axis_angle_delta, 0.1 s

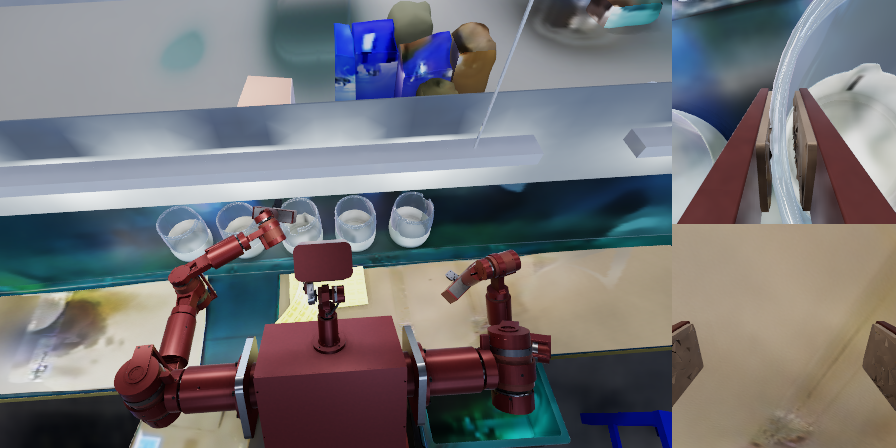R 338 -427 104, 25 -1 -97, 59 -79 16, 74. L 662 167 158, 62 -6 -78, -17 -98 -7, 7. Camera -180 -13 1280, 57 -2 -82, -6 -100 -2

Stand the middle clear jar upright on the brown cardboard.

right position: 0.0 0.0 0.0
left position: -0.1 0.0 0.4; gripper: 0.0
